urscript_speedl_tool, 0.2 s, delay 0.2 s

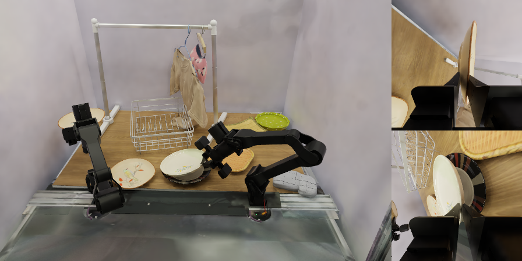R 30 736 942, -57 74 36, 63 67 -39, 2. L -462 601 1009, -40 40 83, -18 -92 36, 6. Camera 822, 0 52 85, 100 0 0

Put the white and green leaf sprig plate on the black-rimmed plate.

speedl(in_tool([0.000, 0.049, 0.031, 0.08, -0.01, 0.02]), a=5) # right
rq_move(255) # right
speedl(in_tool([0.000, 0.000, 0.000, 0.00, 0.00, 0.00]), a=5) # left
rq_move(255) # left
